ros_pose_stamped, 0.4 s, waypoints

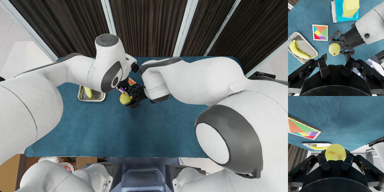R 423 110 116, -7 81 -58, -100 -8 0, 65. L 420 106 230, -2 -2 -100, -58 -82 3, 65. Camera 104 -11 869, 41 2 -91, 4 -100 -1
right_pose: {position: {x: 0.4227, y: 0.1101, z: 0.1157}, orientation: {x: -0.652, y: 0.604, z: 0.338, w: 0.310}}
right_gripper: {position: 0.0653}
left_pose: {position: {x: 0.4201, y: 0.1063, z: 0.2300}, orientation: {x: 0.953, y: -0.304, z: -0.004, w: 0.014}}
left_gripper: {position: 0.0648}

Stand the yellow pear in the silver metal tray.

right_gripper: {position: 0.0255}
left_pose: {position: {x: 0.4209, y: 0.1100, z: 0.2320}, orientation: {x: 0.951, y: -0.308, z: 0.000, w: -0.002}}
left_gripper: {position: 0.0649}
